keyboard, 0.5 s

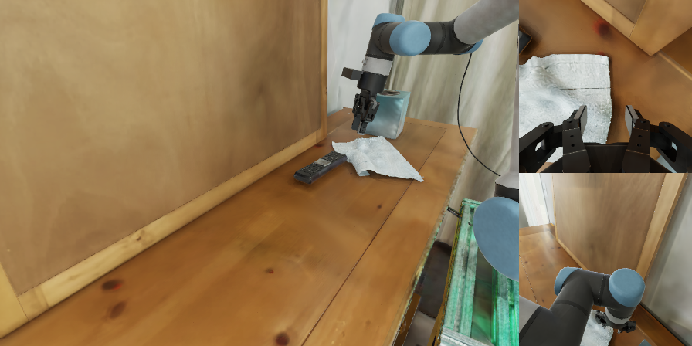R 296 304 929, -17 98 -7, -4 6 100, 45. Camera 360, 0 44 90, 100 0 0

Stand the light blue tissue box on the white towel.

> r6
